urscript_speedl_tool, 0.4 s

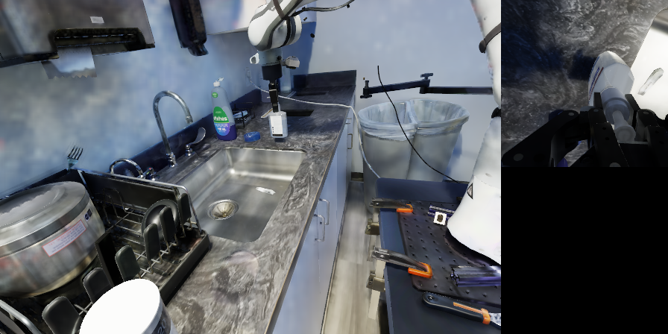R 67 252 971, 2 100 1, -13 1 -99, 27. Camera 402, -6 46 89, 99 14 0

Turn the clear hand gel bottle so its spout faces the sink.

speedl(in_tool([0.000, 0.000, 0.000, 0.00, 0.01, -1.93]), a=5)
rq_move(255)
